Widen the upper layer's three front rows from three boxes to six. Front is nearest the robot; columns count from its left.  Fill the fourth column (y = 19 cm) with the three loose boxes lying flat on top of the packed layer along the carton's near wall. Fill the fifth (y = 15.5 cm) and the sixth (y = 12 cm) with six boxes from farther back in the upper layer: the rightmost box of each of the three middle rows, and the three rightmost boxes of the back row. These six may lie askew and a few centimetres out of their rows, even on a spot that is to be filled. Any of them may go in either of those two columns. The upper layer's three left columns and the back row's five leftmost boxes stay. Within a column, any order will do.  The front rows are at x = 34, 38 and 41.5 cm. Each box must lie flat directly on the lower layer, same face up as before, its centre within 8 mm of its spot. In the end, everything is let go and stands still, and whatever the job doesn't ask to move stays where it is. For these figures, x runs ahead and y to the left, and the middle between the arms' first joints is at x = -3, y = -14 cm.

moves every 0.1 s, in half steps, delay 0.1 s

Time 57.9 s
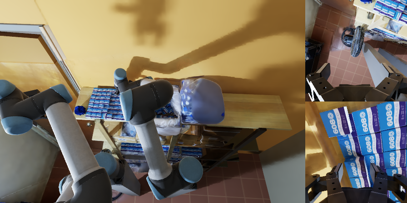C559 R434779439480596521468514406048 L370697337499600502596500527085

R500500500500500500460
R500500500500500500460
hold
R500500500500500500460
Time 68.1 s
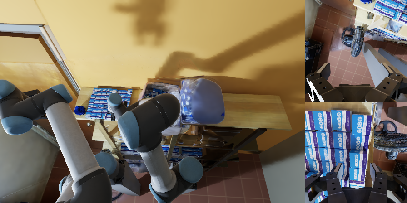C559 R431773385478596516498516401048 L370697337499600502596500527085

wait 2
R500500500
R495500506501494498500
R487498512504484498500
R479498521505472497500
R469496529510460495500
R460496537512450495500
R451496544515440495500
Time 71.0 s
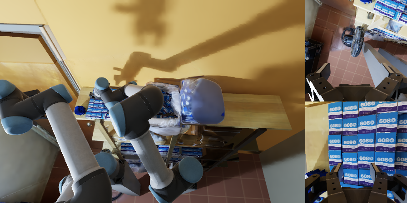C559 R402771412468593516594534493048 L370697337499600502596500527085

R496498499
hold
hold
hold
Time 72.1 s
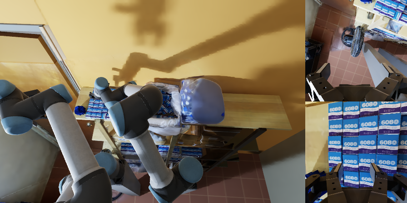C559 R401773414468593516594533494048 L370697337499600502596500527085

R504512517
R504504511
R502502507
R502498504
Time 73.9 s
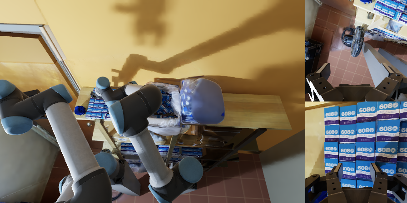C559 R402775416468593516594534494048 L370697337499600502596500527085

R520506499
R525506498
R530504499
R530502499
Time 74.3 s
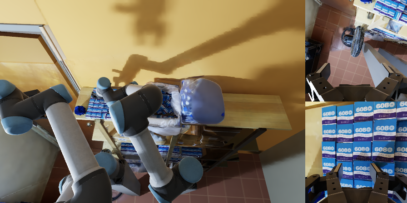C559 R403776416468593516594534494048 L370697337499600502596500527085

R528500501
R526500501
R520500501
R514498502
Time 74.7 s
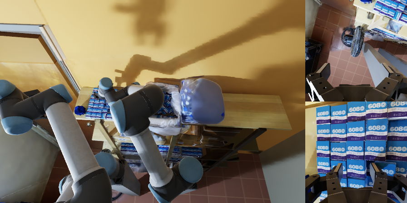C559 R406776416468593516594533494048 L370697337499600502596500527085

R510498504
R505476504
R505454504
R502456504
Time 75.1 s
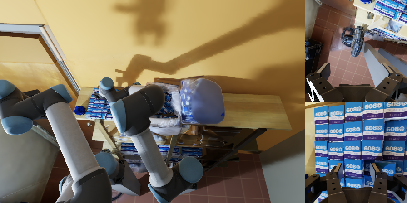C559 R408776415468593516594533494048 L370697337499600502596500527085

R502464504
R502478504
R500488506
R500492506
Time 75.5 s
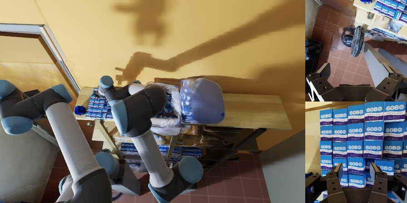C559 R408771415468593516594533494048 L370697337499600502596500527085

R500496506
R500498503
R500500503
hold
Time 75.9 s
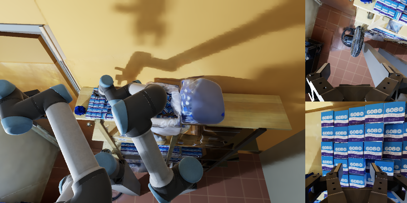C559 R408771416468593516594534494048 L370697337499600502596500527085

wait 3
R504506498498500496500
R515514498493500486500
R531524495485500471500
R549532490477498456500
R561532485474496445500
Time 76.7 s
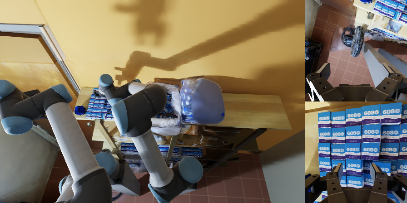C559 R410771416472595514595529493048 L370697337499600502596500527085

R567528479472494444500
R557520478476494452500
R540514482482496466500
R524510484490498478500
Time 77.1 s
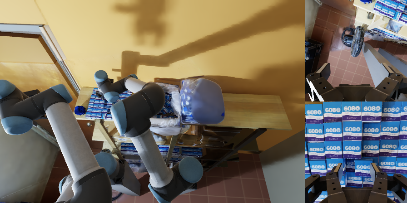C559 R417774415493600504599508492048 L370697337499600502596500527085

R512510489495498488500
R505510491497498495500
R501510493
R499510492
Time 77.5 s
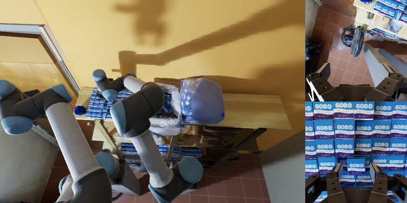C559 R419774414499600501600501493048 L370697337499600502596500527085

R498508493
R500506494
R500504497
hold
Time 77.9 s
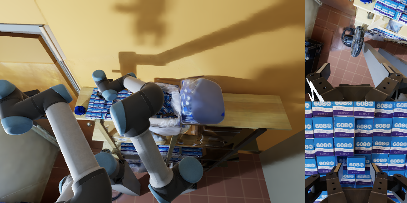C559 R419775414500600500600500493048 L370697337499600502596500527085

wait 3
R500510500
R500528497500502500500
R498538496
R498534496
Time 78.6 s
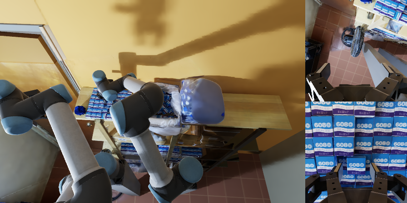C559 R419776413500600500600500493048 L370697337499600502596500527085

R500526497
R500516497
R500508500
hold
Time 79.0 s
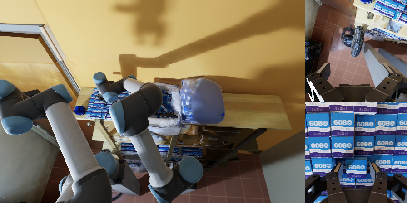C559 R419780413500600500600500493048 L370697337499600502596500527085

hold
hold
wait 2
R500500500500502500460
R500500500500502500460
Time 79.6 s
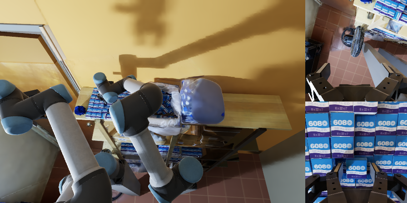C559 R419780413500600500600500493048 L370697337499600502596500527085

R500500500500502500460
hold
R500500500500500500460
R501500498500500500469
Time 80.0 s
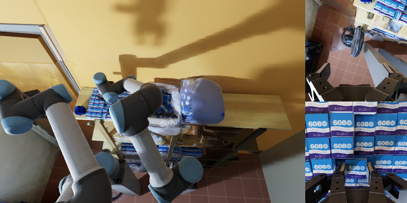C559 R419780413500600500600500492032 L370697337499600502596500527085

R501500498500500500469
R501500498500500500469
hold
R501498498
R500498500
R500498500
R500498500
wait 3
R501472498
R501448498
R500448500
R499454502
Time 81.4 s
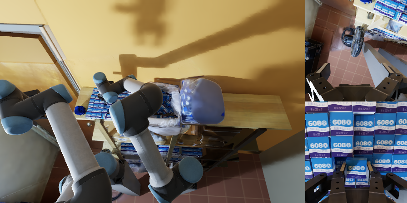C559 R419779413500600500600500492032 L370697337499600502596500527085

R497466503
R497476503
R497480503
R497484503
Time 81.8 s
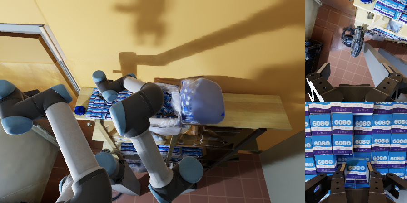C559 R419775413500600499600500492032 L370697337499600502596500527085

R497490503
R499494502
hold
hold
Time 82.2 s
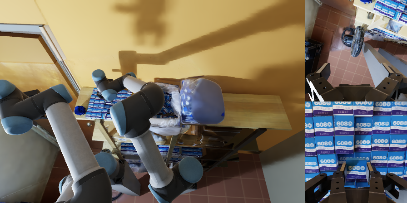C559 R419773413500600500600500492032 L370697337499600502596500527085

hold
R500504500
R500504500
R500504500
R500504500
R500504500
R500504500
R500504500
R501504498
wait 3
R510502479498498499490
R532502433498496499490
R555502386498494499490
R561498373500494500490
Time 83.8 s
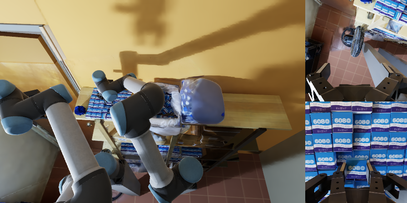C559 R420774410500600499600500492032 L370697337499600502596500527085

R550496397
R534494431
R519492463
R507492483
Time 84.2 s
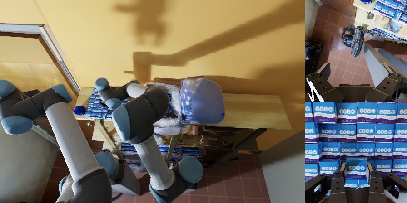C559 R427775397500600499600500494032 L370697337499600502596500527085

R504490493
R500492497
R499494502
R497496503
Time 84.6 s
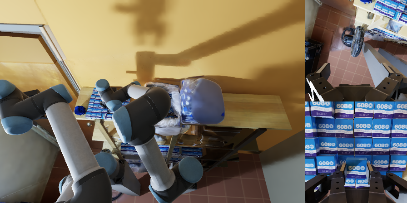C559 R427774395500600499600500495032 L370697337499600502596500527085

R499498504
hold
hold
hold
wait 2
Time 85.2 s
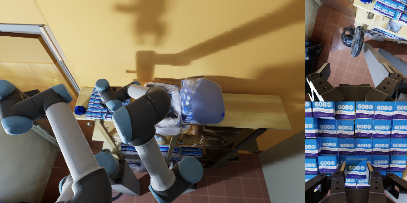C559 R427773396500600500600500495032 L370697337499600502596500527085

hold
R501504498
R501504498
R500516497499500502490
R497538495496500507490
R495548493494500510490
R497544495495500509490
R498532496496500507490
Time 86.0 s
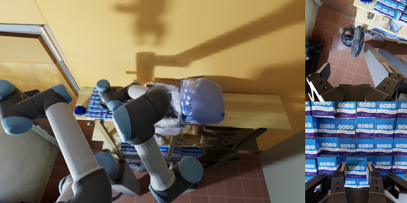C559 R427776396498600499600502495032 L370697337499600502596500527085

R500520497
R501512498
R501506498
R501504498
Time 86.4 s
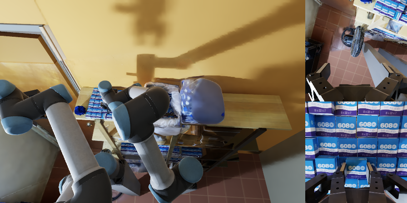C559 R426779395495600497600504495032 L370697337499600502596500527085

hold
hold
hold
hold
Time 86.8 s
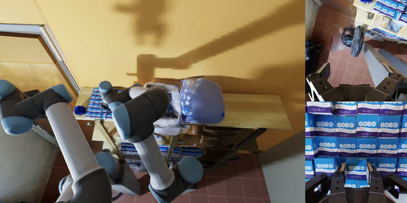C559 R426780395495600497600505495032 L370697337499600502596500527085

hold
R500500500500500500517
R500498500500500500517
R500498500500500500517
R500498500500500500517
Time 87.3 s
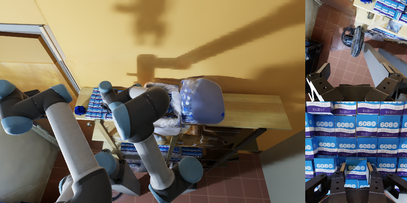C559 R427780395495600497600505495032 L370697337499600502596500527085

R499496502502500510517
R499496502504500520500
R497494500508500528500
R497490500509500535500
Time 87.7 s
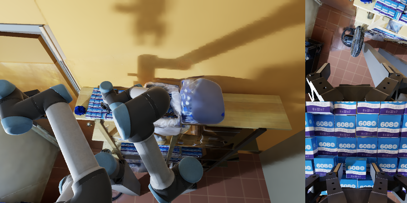C559 R427780395492600498600508495048 L370697337499600502596500527085

R486488501508500528500
R473488503506500521500
R462490504502500513500
R456490504502500507500
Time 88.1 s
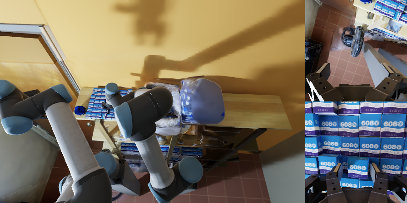C559 R425780395481598500598519495048 L370697337499600502596500527085

R462494504
R470496501
R480498499
R489494498
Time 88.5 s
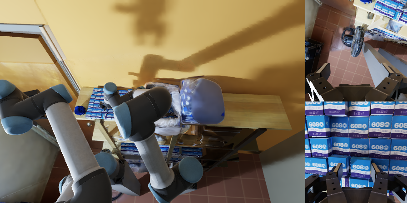C559 R421779396479598501598521495048 L370697337499600502596500527085

R491492498
R497474497
R498458499
R505426497499514492500
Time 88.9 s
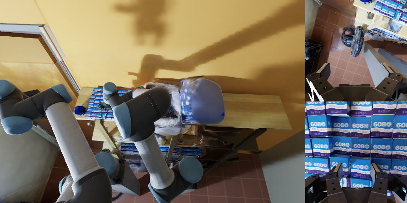C559 R421778395479598501598521495048 L370697337499600502596500527085

R511398499498526485500
R517378499497538476500
R523364498495546472500
R524356497495550469500
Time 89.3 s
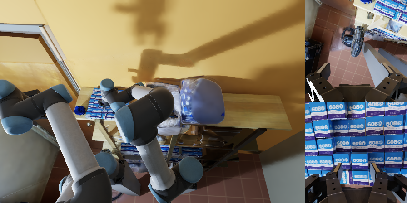C559 R423769395484599501598516486048 L370697337499600502596500527085

R527352497494552468500
R518384497495540475500
R511416496499528483500
R505448497499516492500
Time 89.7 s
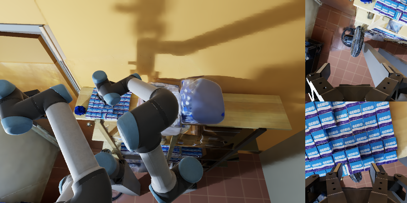C559 R426754395497600500594503466048 L370697337499600502596500527085

R500468497501508496500
R498480499
R496486499
R496488499
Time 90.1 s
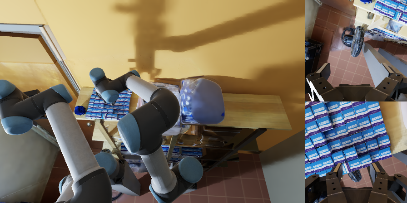C559 R427750395500600499592500461048 L370697337499600502596500527085

R496492499
R497496500
hold
hold
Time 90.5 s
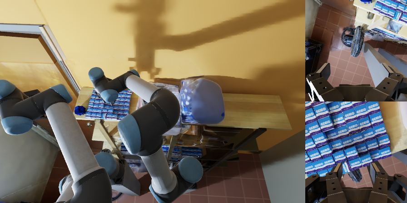C559 R426748395500600500592500461048 L370697337499600502596500527085

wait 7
R501504498
R501504498
R503504500
hold
R525498508
R590490528503500497500
R683478549505500494500
R786464559508498488500
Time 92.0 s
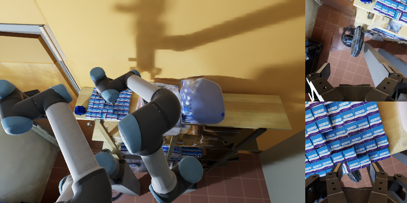C559 R430749396501600500592499461048 L370697337499600502596500527085

R753466548509498489500
R814464530508498485500
R736474513506500490500
R787476488505500486500
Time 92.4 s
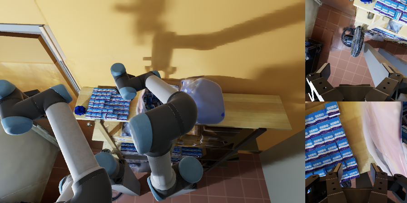C559 R461745402505600503592496462048 L370697337499600502596500527085

R717482483505500488500
R758486454503500484500
R770494428502500483500
R715496436501500487500
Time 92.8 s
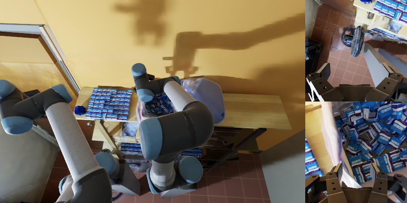C559 R492744400511599504592492462048 L370697337499600502596500527085

R702500424499500486500
R653502434499500489500
R604500450499500492500
R566498467
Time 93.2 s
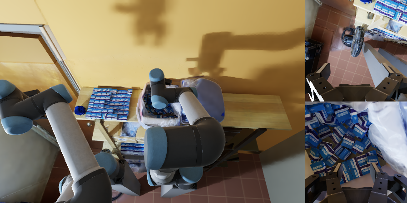C559 R517744392516599504591486462048 L370697337499600502596500527085

R536496483
R518496492
R508496497
R504496498
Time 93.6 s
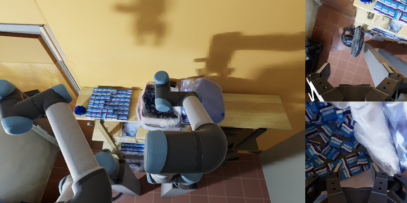C559 R523744389518598503591485462048 L370697337499600502596500527085

R502496501
R502496501
hold
hold
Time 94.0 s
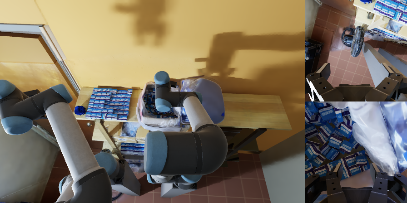C559 R523744389518598504591485462048 L370697337499600502596500527085

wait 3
R500512497
R502522494
R505534488
R508542485
R507548483
